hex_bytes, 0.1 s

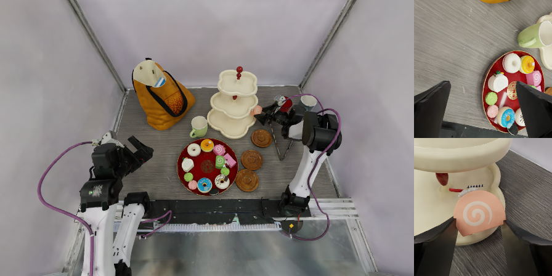R 266 778 601, -76 8 65, 65 0 76, 53. L -275 636 289, -1 60 80, 80 -47 36, 86. Camera 854, -2 87 50, 100 2 0

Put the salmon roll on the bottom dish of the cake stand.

7EB80884D7F28007FF80E800800800800800800000
